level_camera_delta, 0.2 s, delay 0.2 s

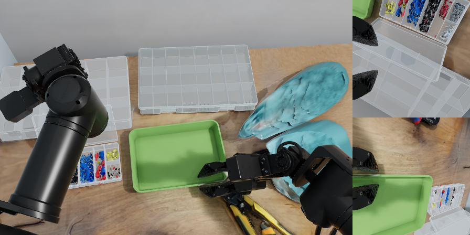R 65 839 305, -68 72 10, -14 -26 96, 23. L -234 750 477, -6 95 30, -54 -28 79, 47. Camera 874, 0 86 51, 100 0 0

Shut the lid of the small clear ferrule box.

R515444488500500500510 L503535486499500500499
